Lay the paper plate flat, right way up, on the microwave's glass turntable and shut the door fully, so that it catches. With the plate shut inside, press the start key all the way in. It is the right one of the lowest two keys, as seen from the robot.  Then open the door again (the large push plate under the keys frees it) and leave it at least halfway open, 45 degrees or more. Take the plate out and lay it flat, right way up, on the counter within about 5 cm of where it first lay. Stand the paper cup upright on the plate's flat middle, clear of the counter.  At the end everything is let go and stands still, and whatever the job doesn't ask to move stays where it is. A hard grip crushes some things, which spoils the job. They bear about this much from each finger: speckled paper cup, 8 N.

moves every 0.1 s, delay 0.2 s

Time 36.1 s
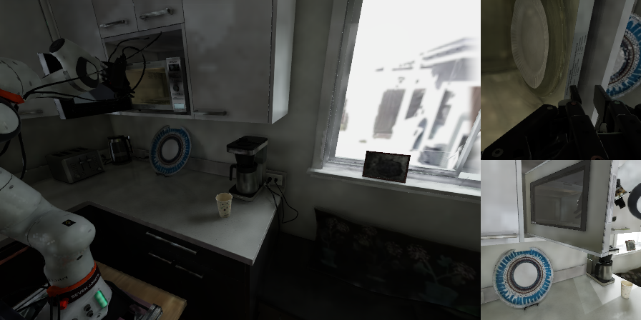C521 R357504516520550585490587451021e349513351

R502498497
R501500499
hold
R500500502
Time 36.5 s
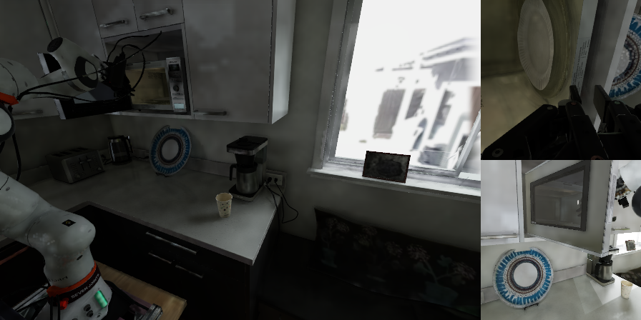C521 R358502514520547586489588454021e349514348

R500500502
R500499502
R500499502
R500499502
R500499502
R500499502
R500499502
R500499502
R500499502
R500499502
R500499502
R500499501
hold
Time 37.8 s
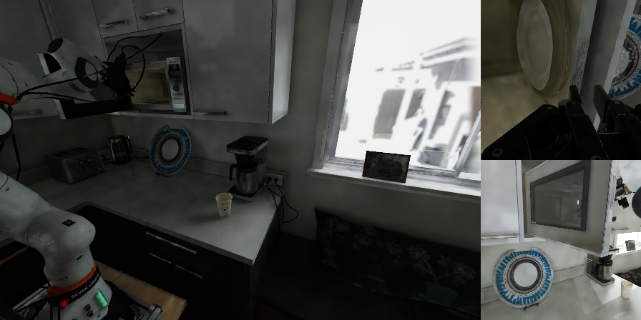C521 R358502514520547586489588454022e349514348

hold
R496499493500500500478
R491499486500499500478
R483499474500499500481
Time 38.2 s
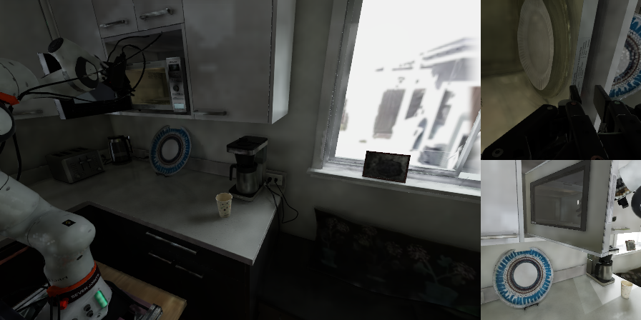C521 R358502514520547586489588454020e349514348

R476500462500498500491
R473503453
R473507446498499500500
R475509443498499500500
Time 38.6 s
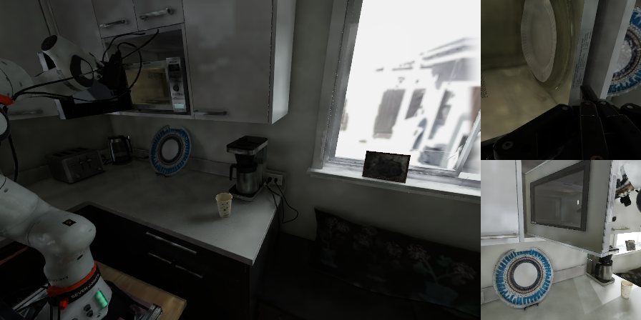C521 R354499510518546587490589455000e348514345

R476510443
R483511454498500500500
R484511455498500500500
R483511455
